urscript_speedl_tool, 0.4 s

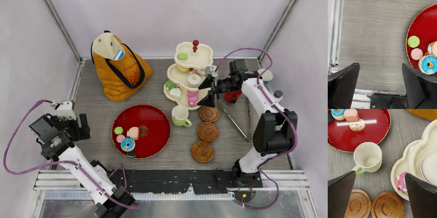R 151 756 508, -92 39 9, 11 1 99, 83. L -364 747 341, -6 64 76, 100 0 8, 71. Camera 961, -2 87 50, 100 2 0

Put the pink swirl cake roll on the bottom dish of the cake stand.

speedl(in_tool([0.096, -0.103, 0.255, 0.36, -0.01, -0.22]), a=5) # right
rq_move(9) # right
speedl(in_tool([0.000, 0.000, 0.000, 0.00, 0.00, 0.00]), a=5) # left
rq_move(43) # left
